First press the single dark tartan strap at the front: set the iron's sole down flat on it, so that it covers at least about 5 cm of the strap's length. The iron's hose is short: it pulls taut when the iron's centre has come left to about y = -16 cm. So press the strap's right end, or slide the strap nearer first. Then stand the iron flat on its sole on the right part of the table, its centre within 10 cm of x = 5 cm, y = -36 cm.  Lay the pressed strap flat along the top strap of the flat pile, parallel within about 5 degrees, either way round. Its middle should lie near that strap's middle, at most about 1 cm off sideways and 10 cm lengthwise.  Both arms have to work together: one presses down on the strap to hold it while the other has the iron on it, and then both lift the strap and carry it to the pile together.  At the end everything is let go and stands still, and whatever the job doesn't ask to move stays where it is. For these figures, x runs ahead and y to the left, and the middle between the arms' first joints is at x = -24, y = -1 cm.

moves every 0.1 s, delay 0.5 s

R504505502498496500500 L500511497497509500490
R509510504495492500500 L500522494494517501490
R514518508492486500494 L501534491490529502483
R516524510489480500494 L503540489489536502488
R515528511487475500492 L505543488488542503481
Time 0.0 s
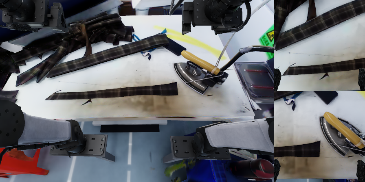C560 R543567336502588548600498499094 L432565338504587549600498495094

R514529510487471500495 L507545486488544503487
R514529509486469499494 L507544485488545504481
R514527507486469499500 L506544483489545505487
R515526505486469498493 L504544483489545506480
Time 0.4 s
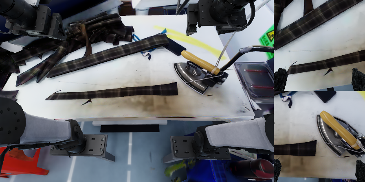C560 R548569337501590544600497503090 L430571336508591542598500481076

R516522505487470498495 L502544483490545507487
R517520504488470497494 L499544486492544510481
R518521504488471497500 L497545486494544512487
R520525503487471496493 L498548487495545513481
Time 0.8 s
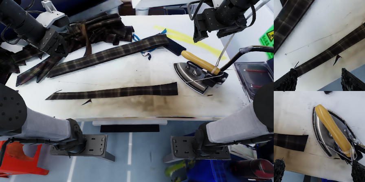C560 R556581343495596528596497528081 L430587333517596522580499441048

R522528503487472494495 L497552488496545514487
R520531500488476494500 L496560491498538512490
R517532499491481494500 L495566494499532511500
R511528498494487496500 L494557500501521507500
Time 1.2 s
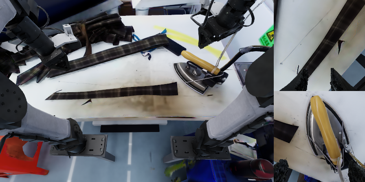C560 R563589347494599516585497553073 L429602329515599506551497414023

R507527496495492497500 L495546506503513505500
R505518497496495499500 L496526509503508503500
R504511497497497499500 L498512506502505502500
R503506497497498500500 L499504502501504501500
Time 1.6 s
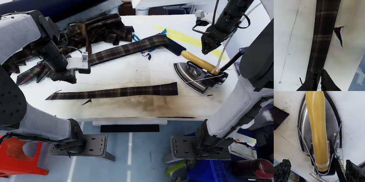C560 R568598349496600506572499569068 L430618324506600497519496402006

R502506495496499500500 L501502497499503501500
R501506493496500500500 L501502494497503500500
R501506493495500501500 L502502492496502500500
R501505493496500501500 L502502492496502500500
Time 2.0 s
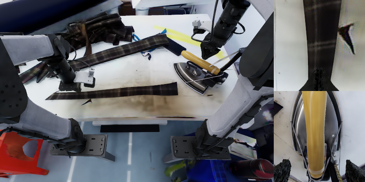C560 R570604349499600503566498575068 L429632325502600499507498400004

R501504494496500501500 L502502492496502500500
R500501494 L501502492496501500500
R499501495 L501501493497500499500
R499500495 L501501493497500499500
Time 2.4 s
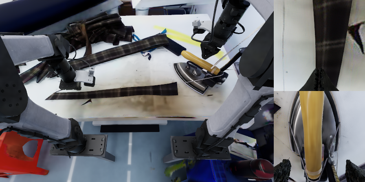C560 R570604350499600504565497576068 L428632327501600502506501400004

R499500496 L501501494
R499499497 L501500496
L501500498
hold
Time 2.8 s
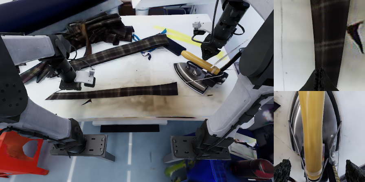C560 R571605349499600502565499576068 L428632327500600501504501400004

hold
hold
hold
R498512500 L500506501
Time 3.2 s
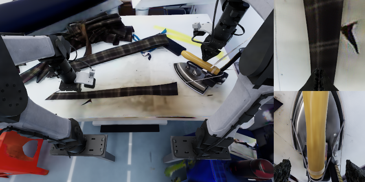C560 R571605348499600500565501576068 L428632325501600498504498400004

R497524499501499500500 L500512500
R497536501 L500516500
R498537508505499499500 L499516505503499500500
R500528514508499498500 L498511511505499501500
R500521516509499498500 L497508514506499501500
R501511517509499499460 L497505514506499501500
